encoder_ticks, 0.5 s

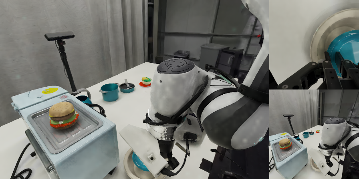R joints 38 15 -10 -147 -11 166 151, 406 216 60, 10 -4 -99, 93 -34 11, 17. Camera 291 501 488, 49 -74 -46, -84 -54 -3
2483,2218,1940,370,1921,3937,3761,17

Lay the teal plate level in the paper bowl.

2517,2271,1913,386,1941,3984,3755,28
